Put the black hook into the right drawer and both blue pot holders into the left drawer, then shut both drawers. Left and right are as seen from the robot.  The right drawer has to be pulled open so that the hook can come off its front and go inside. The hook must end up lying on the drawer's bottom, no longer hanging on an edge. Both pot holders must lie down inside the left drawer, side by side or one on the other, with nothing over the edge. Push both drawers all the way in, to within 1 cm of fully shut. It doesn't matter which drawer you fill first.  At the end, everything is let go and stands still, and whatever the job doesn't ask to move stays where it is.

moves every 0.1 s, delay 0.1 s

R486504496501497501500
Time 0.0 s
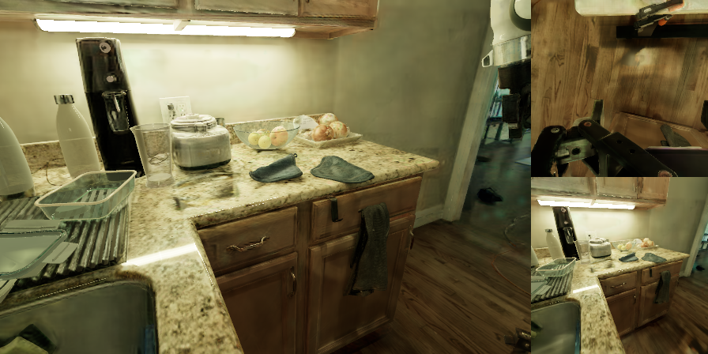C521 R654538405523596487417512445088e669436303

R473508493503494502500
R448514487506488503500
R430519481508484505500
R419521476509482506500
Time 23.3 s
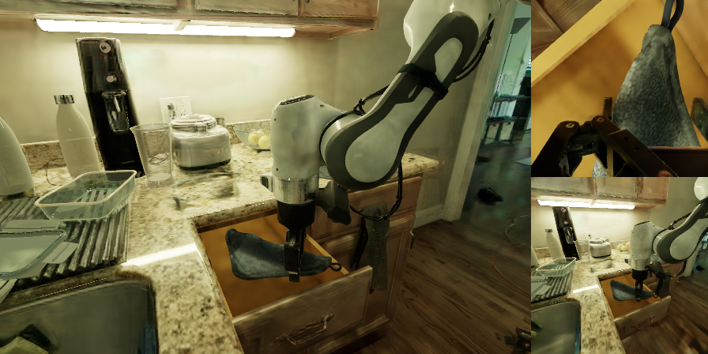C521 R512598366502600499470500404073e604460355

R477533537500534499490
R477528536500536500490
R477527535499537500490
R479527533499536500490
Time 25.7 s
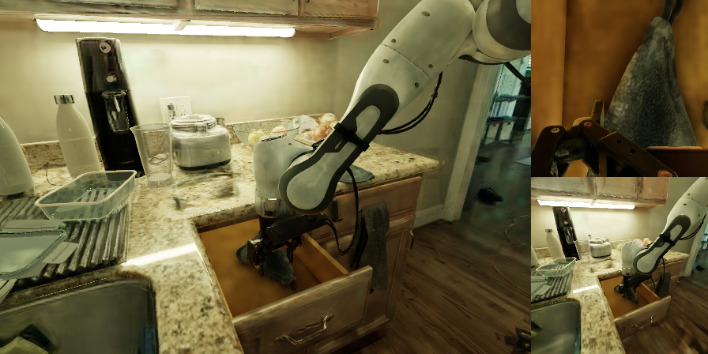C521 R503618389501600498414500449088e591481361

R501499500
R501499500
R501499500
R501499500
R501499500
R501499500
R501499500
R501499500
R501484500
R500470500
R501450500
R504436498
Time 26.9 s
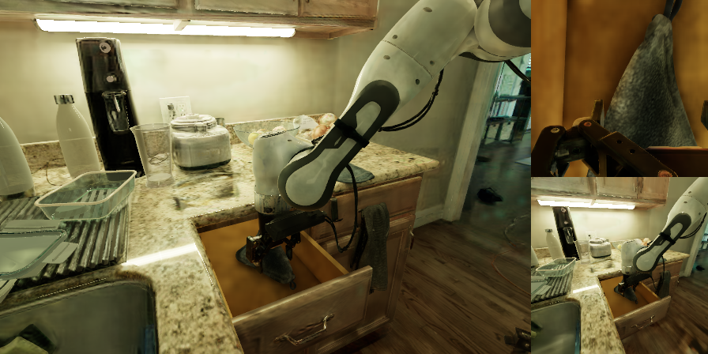C521 R502614390501600498414500449088e592479360

R510422494
R515414491
R521411491500499499500
R525410493501499500500
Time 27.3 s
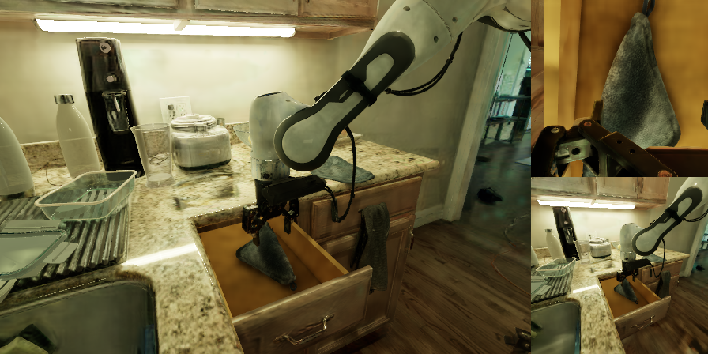C521 R501593391500600498414499449088e598467357

R535418506501501500500
R543426518501502500500
R553444536500504501500
R559460548499506501500
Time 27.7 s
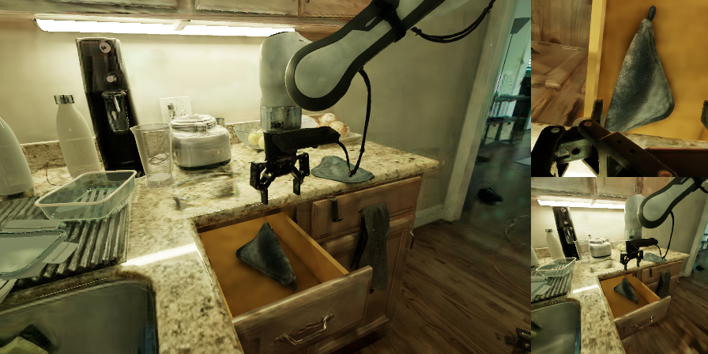C521 R508567394499600500413499450088e610453353

R562476556499507501500
R562487560499508501500
R560492561499508501500
R557494561499507502500
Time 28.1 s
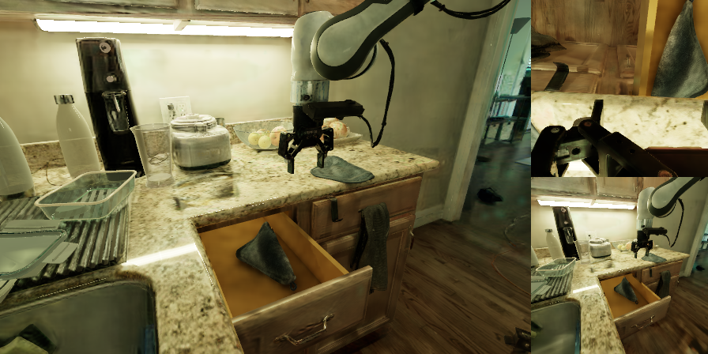C521 R526558412498600499410498457088e620446353

R555494561500507502500
R554494562500506502500
R553495562500506502500
R552497563500505502500
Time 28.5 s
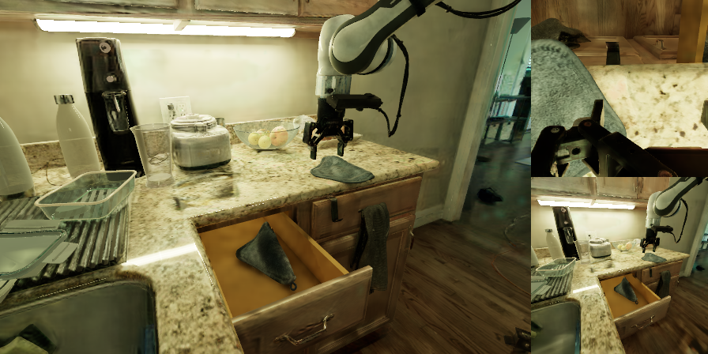C521 R544557432496600498407496464088e627445357

R551498564500505502500
R549498566500505502500
R538500557499505502500
R527502548499504501500
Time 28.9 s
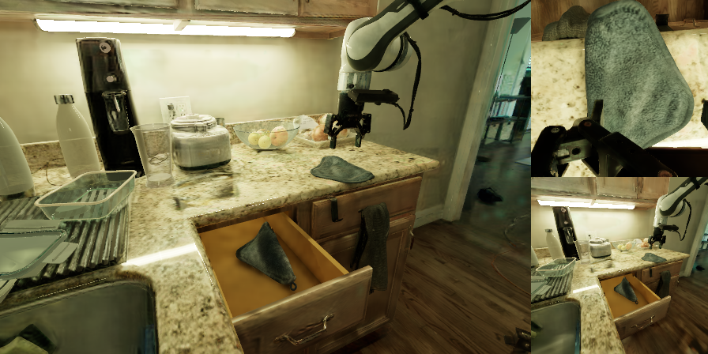C521 R563555451494600499405494469088e631445361

R511504531
R499505518
R493505509
R492504506
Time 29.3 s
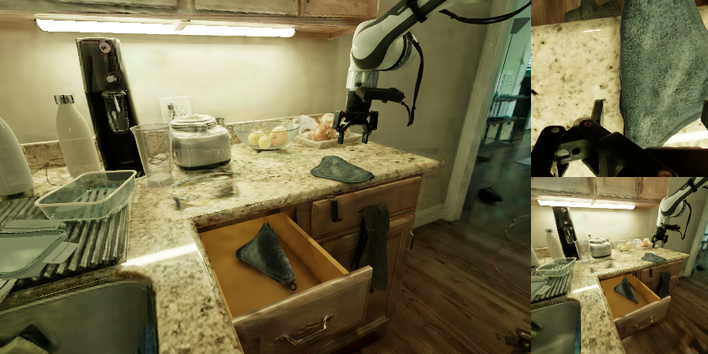C521 R570555459493600499404493472088e632447365

R494503505
R496502503
R498501502
hold
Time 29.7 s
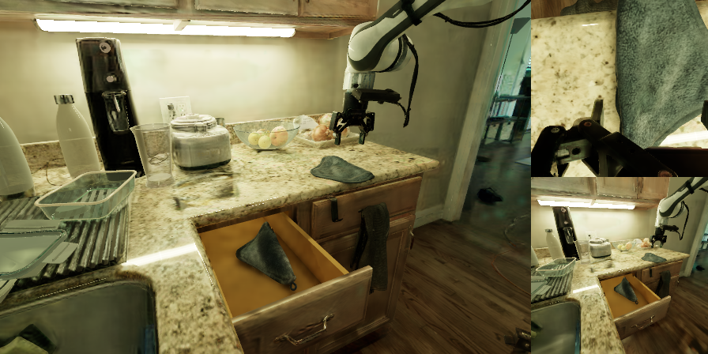C521 R568556461493600498404493472088e631448366

hold
R502499499
R502499499
R502499499
R502499499
R502499499
R502499499
R502499499
R500513499500499500500
R498527498
R496540498500498500500
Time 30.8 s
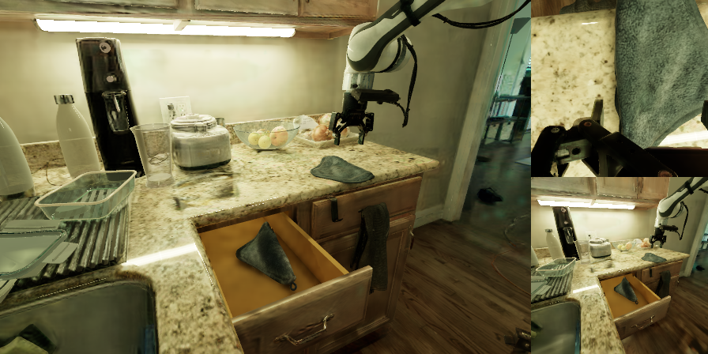C521 R568557461493600497404493472088e631449367

R494550500
R493548502502497501500
R494543503502498501500
R495533504502498501500
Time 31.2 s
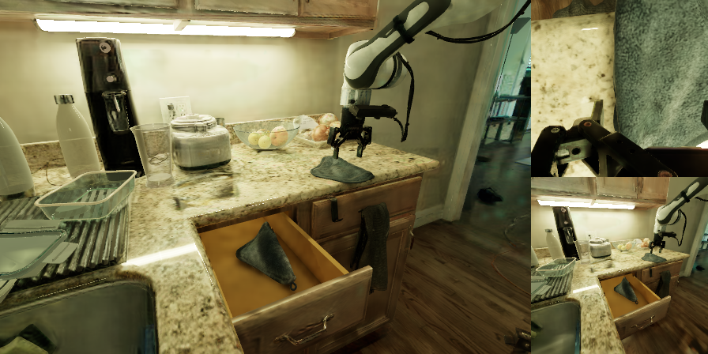C521 R567569459494600496404493471088e629452370

R496526504502498501500
R497517504502498501500
R497510504503498501500
R497506504503498501460
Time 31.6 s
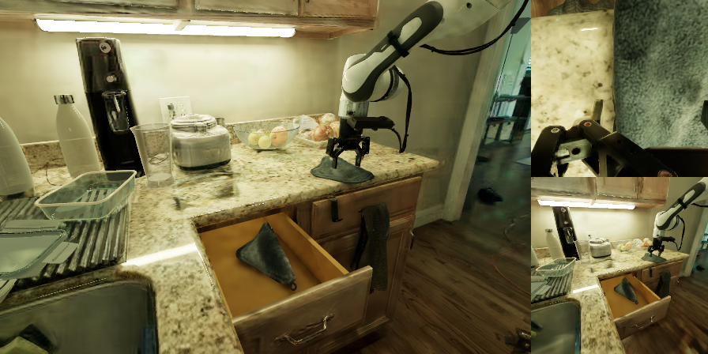C521 R566576459494600495404493471088e627455373

R498504504503498501460
R498504503502498501460
R499504503502498501460
R499504502502498501460
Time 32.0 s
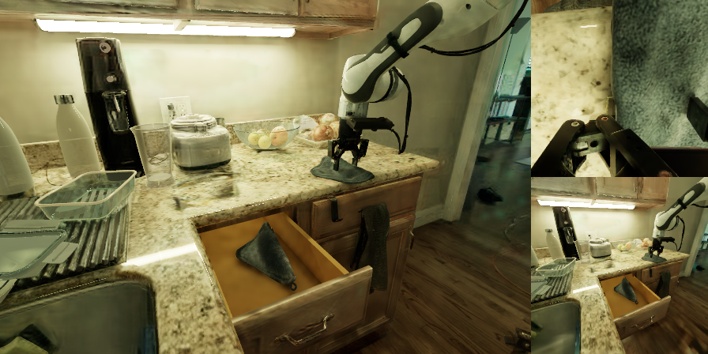C521 R566576460494600496405493471064e627455373

R501505501501498500460
R502509501501499500460
R505511501500499499460
R510514502500500499460
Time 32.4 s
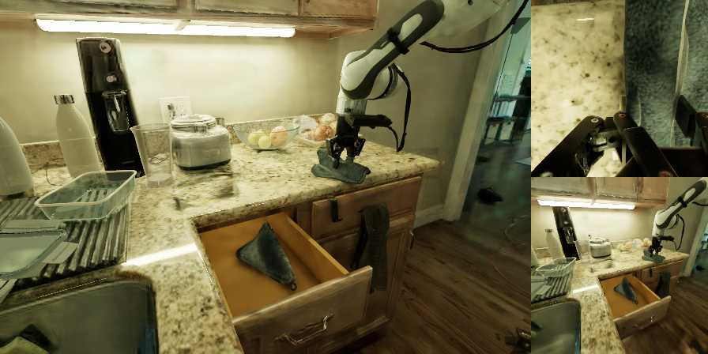C521 R563573460492600498405492469039e627454372

R513515503499500498467
R513515503499500498468
R512515502499500498468
R512515502499500498468
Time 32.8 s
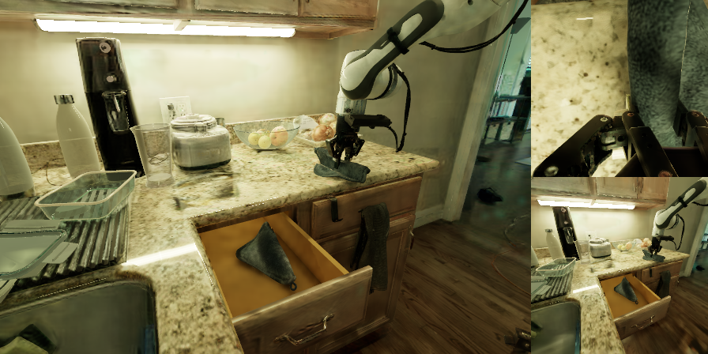C521 R563573460492600498405492469032e627454372

R512515502
R512515502
R512515502
R512515502
R511515502
R511515502
R511515502
R511515502
R511515502
R511515502
R511515502
R511514502
R511514502
R511514502
R511514502
R511514501
R511514501
R511501501
R511487501
R510470499
R509454496
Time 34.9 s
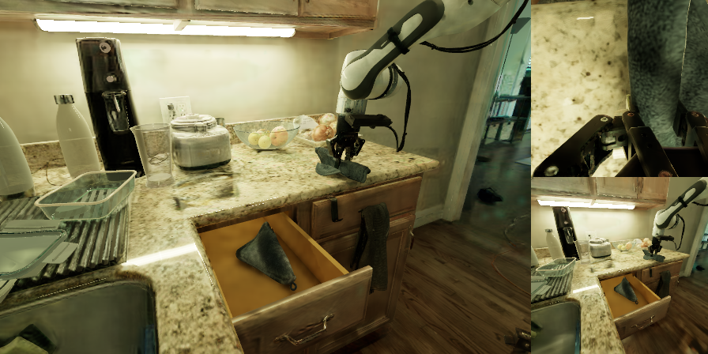C521 R564573460492600498405492470032e627454371

R503436489
R497423483
R484427466500504503490
R472436451500509506490
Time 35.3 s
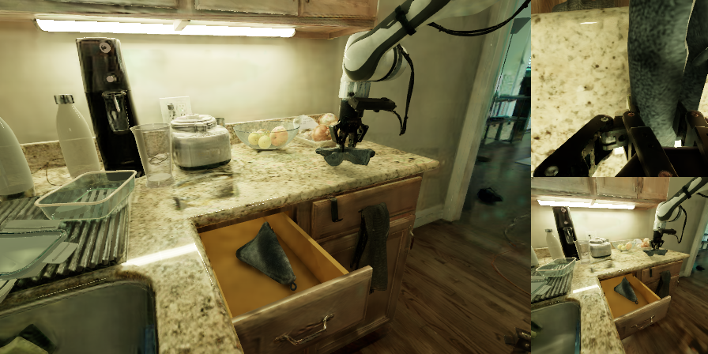C521 R564559459493600498405493469032e630449367

R460458433500514509490
R455477421499517511490
R452489417499519513490
R453494417500520513490
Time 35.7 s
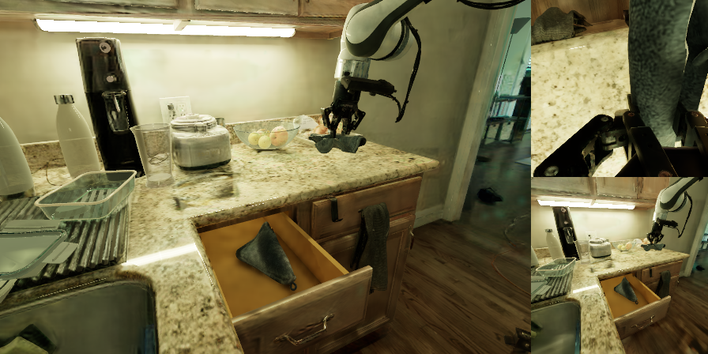C521 R551548444485599500403485480032e632443356

R455495418500521514490
R456493419500521514490
R457492420500521514490
R458491422500521514490
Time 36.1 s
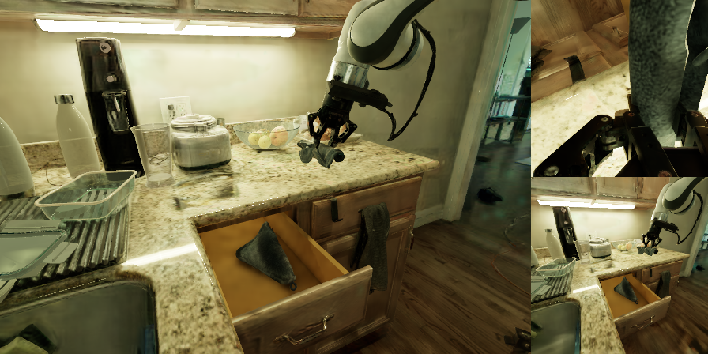C521 R534549421473596504404473498032e633439346

R458491423500521514490
R457491424500521514490
R457492425500521514490
R458492430501520513490
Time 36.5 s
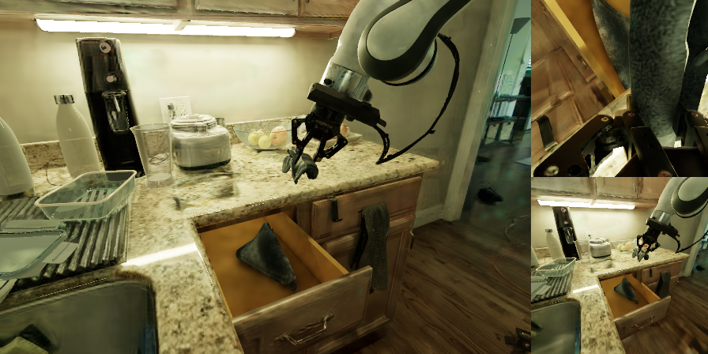C521 R519549398462592512410460516031e633437339

R471492450500515510490
R474499458499514509490
R482501475499511507490
R479507474499511507490
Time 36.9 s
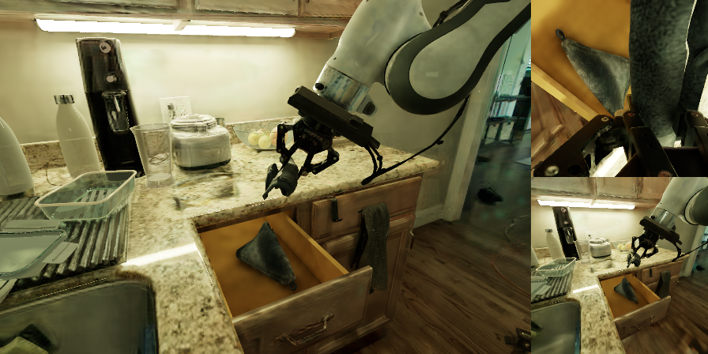C521 R508549381456588519417452528031e631437336

R481507478499509506490
R484517484499507505490
R488524492499505504490
R490519499499503503490
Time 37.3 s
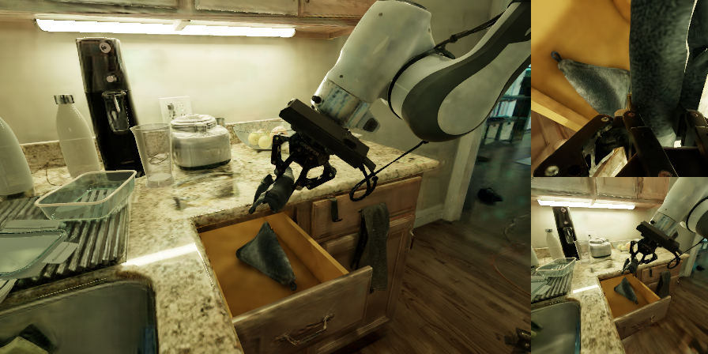C521 R505554374453586522421449534031e627439337

R490510502499502502490
R489500502499502502490
R489493501500502503490
R489491501500502503490
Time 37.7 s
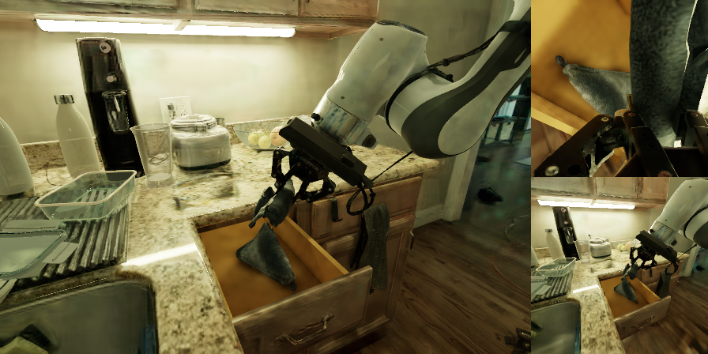C521 R505560374454586522421449535031e623440338

R491492500
R493494501
R495497501
R498499501
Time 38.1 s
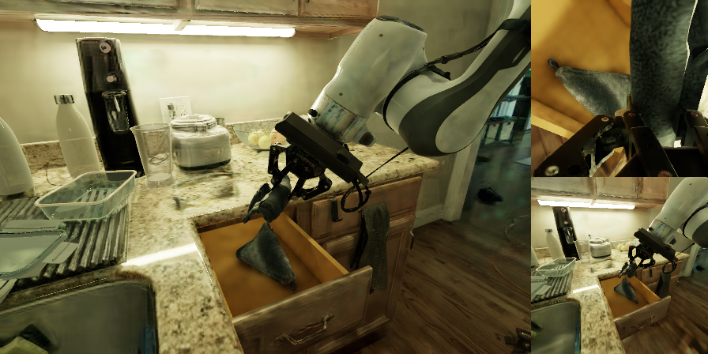C521 R503557374452585523423447536031e623440338

hold
hold
hold
hold
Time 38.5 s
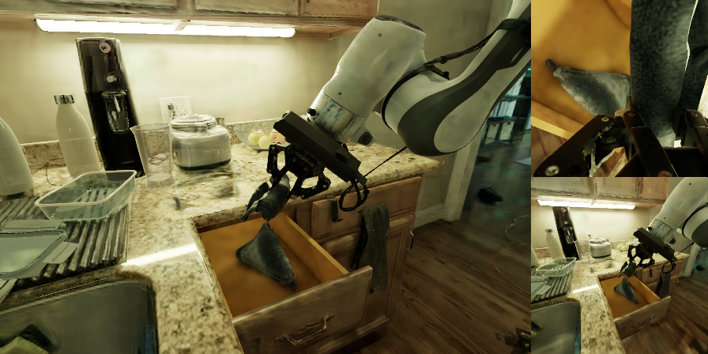C521 R503557374452585523423447536031e623441338

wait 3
R500515500
R500531500
R500552500
R498567499
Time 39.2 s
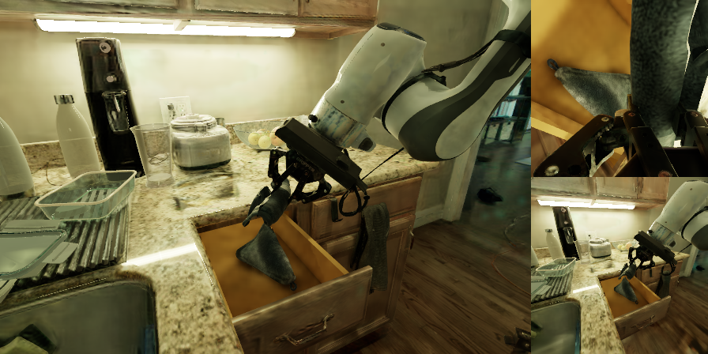C521 R503561374452584523423446536031e620442338

R496576500
R494579500
R489571502500495497490
R485564505500490495490
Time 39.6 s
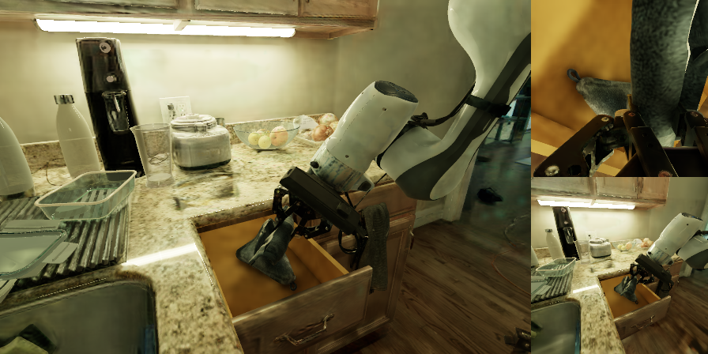C521 R505583373453585522423448536031e605452336

R483548508499487493490
R481526514499485494490
R482515518499483492490
R482503517499484493490
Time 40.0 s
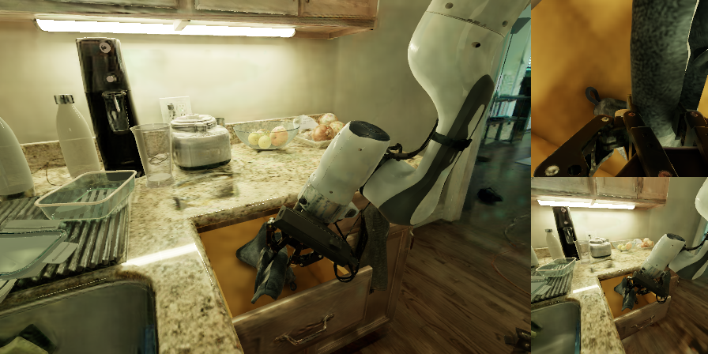C521 R502599373457589515415455527031e598462347

R480506514498478490490
R478512511497473486490
R476520508496471484490
R475525506495471483490
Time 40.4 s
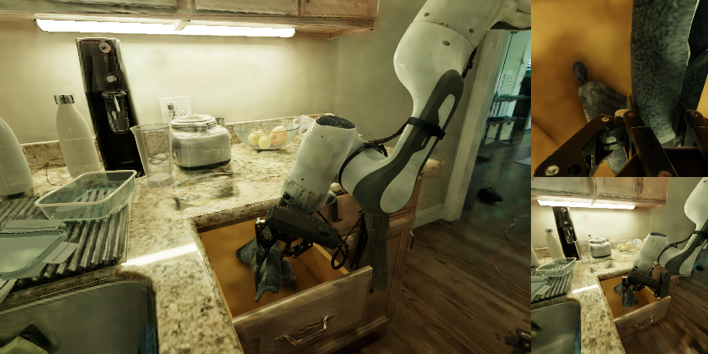C521 R498601378467594507406466507031e604468366

R478530504496475484490
R481533502497478484490
R487525499497485488536
R490515498497491493536
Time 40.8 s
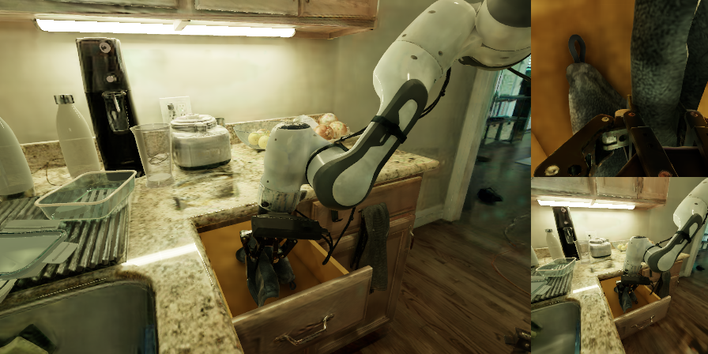C521 R493609381482598501403482485031e603480375

R494505497497495496536
R499500498497497497527
R502498498498497497519
R503498497498497497511
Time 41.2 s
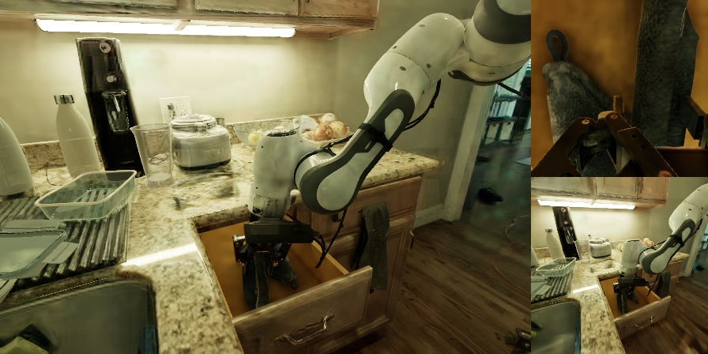C521 R491612381484599499403484481060e600485376

R503498496498498497500
R502498496
R501499498
hold
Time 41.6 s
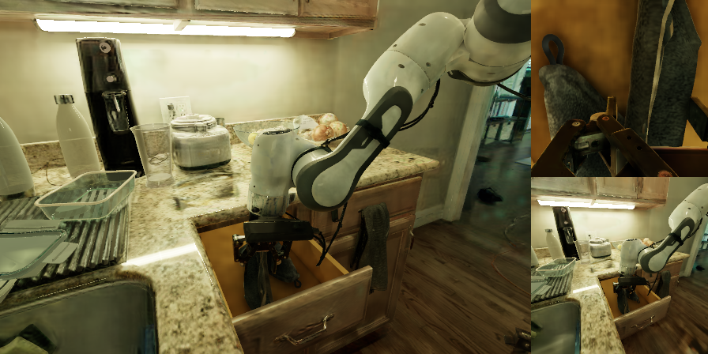C521 R492612381487599497403487480066e600485376

hold
hold
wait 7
R502486500
R504472501
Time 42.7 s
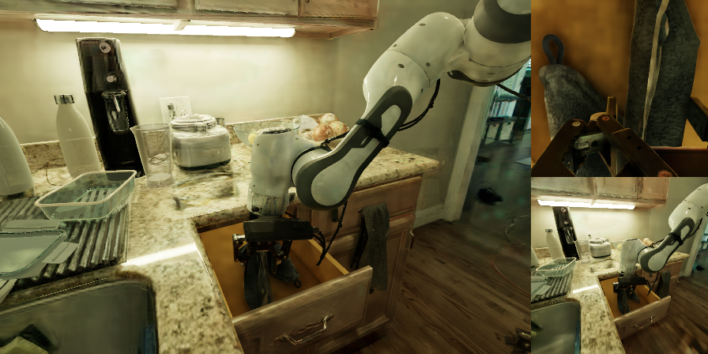C521 R491612381487599497403487480066e600485376

R509454500501498501500
R517440500503496500500
R530432493506491500500
R541429486509487499500
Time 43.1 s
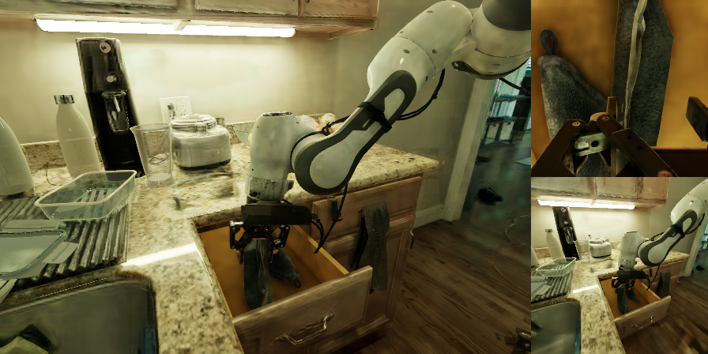C521 R490601380483599495404483478066e604480376

R555438473513484498478
R566448463516484497478
R575466452519486496480
R579480446521488497489
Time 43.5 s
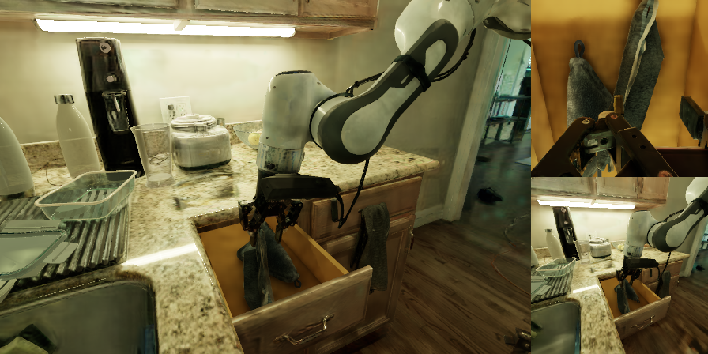C521 R498583371484599501409485462051e612463370

R580489444522491498500
R579493444523493498500
R576496447524493499500
R573498450524493500500
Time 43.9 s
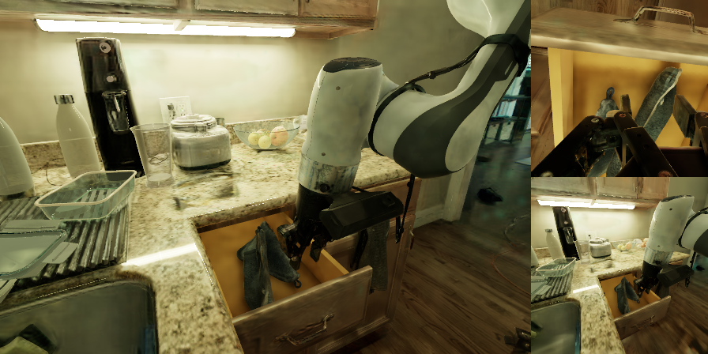C521 R517582351488598515414497449044e618449354

R561512469524499505500
R543513488519503507500
R534526500517508511500
R521521506512507510500
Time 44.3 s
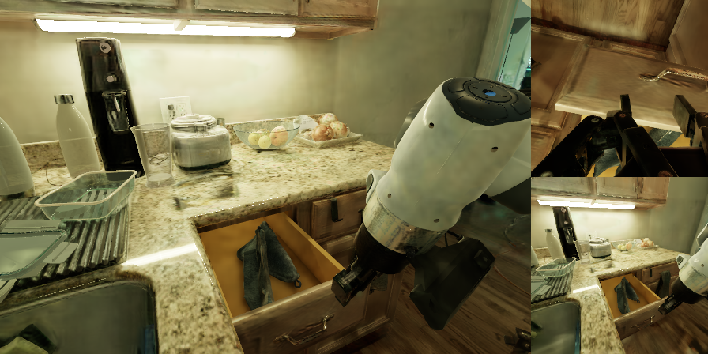C521 R533586338485592535416507446044e619443341

R516537510512509512500
R512551513513512513500
R510556512512512513500
R508556507509511511500
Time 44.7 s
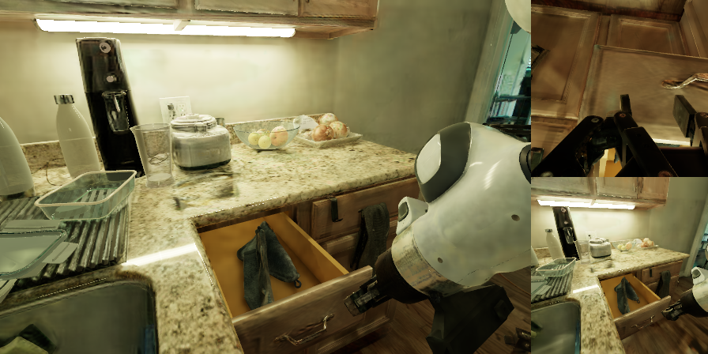C521 R538596341479584550411505454044e614446341

R501539503505507508500
R496523502502504506500
R494510502501502504500
R494502503501501504500
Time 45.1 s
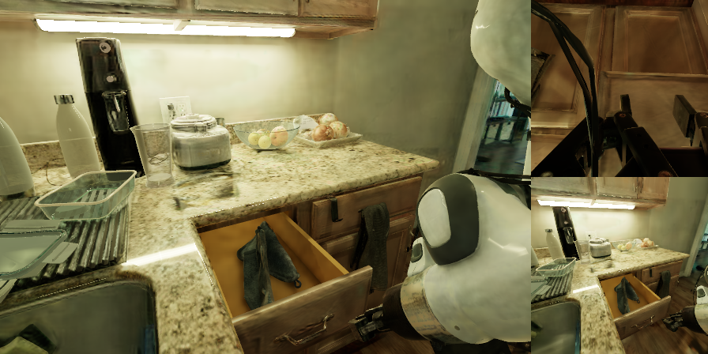C521 R540607342478580556408503461044e604455344

R496500503501500503500
R498500502501500503500
hold
hold
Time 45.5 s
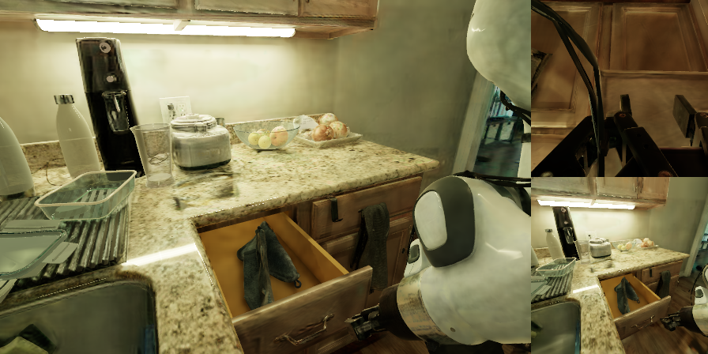C521 R539608343477579557408501461044e603455344

hold
hold
hold
hold
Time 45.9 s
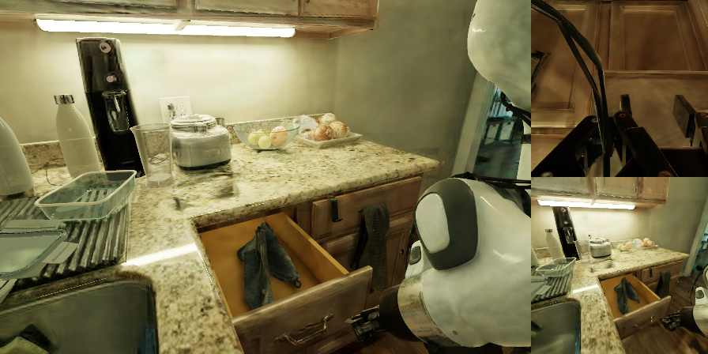C521 R539608343476579557408500461044e603455343

R499502506
R496504512
R494507516
R492509518
R487510525
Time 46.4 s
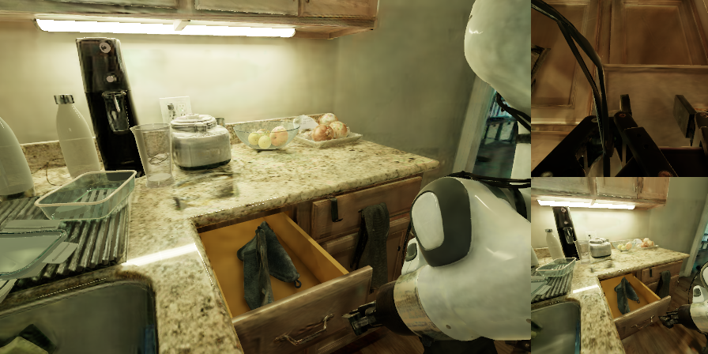C521 R538608346476577558408501461044e603456344

R482511533497500499500
R475509550
R467507570
R461505586
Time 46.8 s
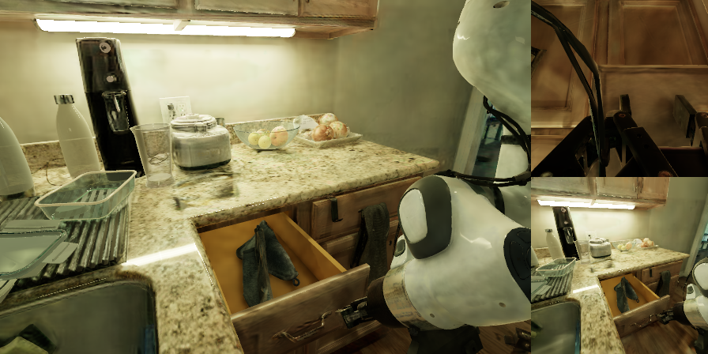C521 R536610351475579556408499461044e602457346

R457504594
R456504596
R457504595
R457504593
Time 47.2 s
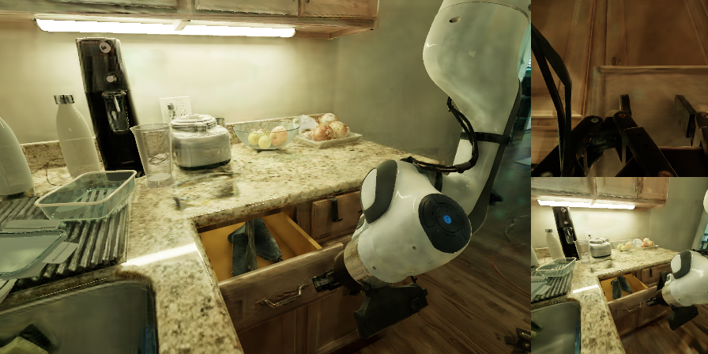C521 R527610370476580556408499462044e603460354

R458504592
R457504591
R457504591
R459504587
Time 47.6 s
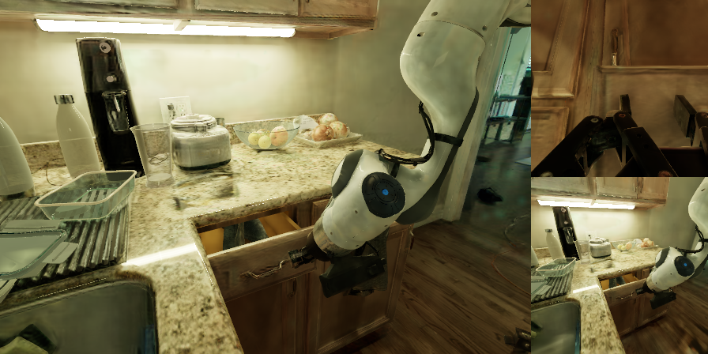C521 R519610391476579556408499462044e603466363

R461504583
R467504570
R472504558
R476504548
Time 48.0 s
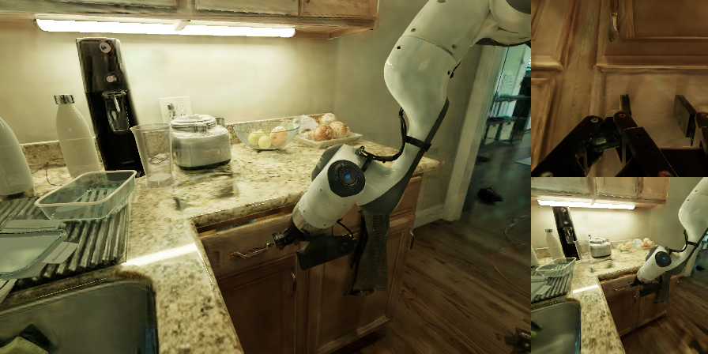C521 R511610409476579557408500462044e602472369

R479504542
R480504540
R500500500
R500500500
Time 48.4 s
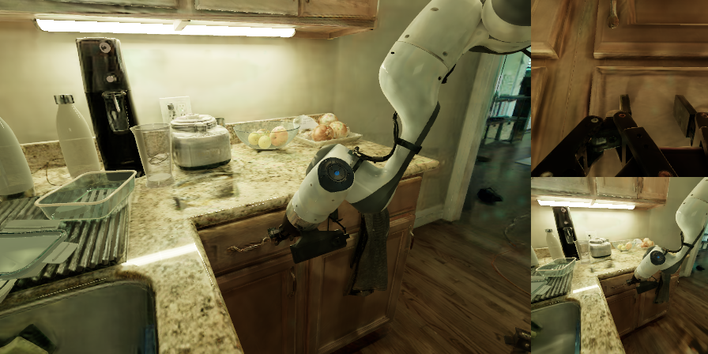C521 R509611414477579557408500462044e602475371

R503499496
R503499496
R512492485
R520485475
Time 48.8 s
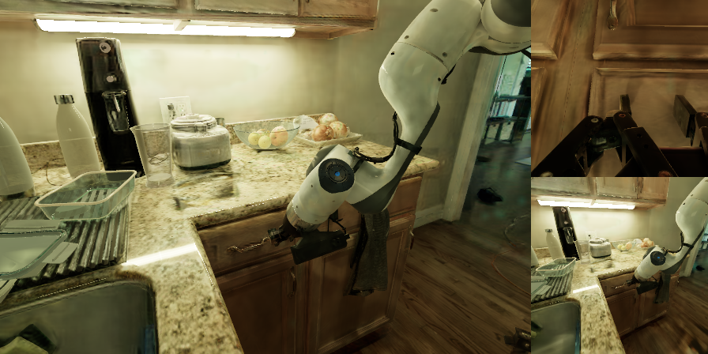C521 R509611413476579557408500461044e602475371

R543471473500501500506
R563458477501501500506
R580450498501502500506
R592448517
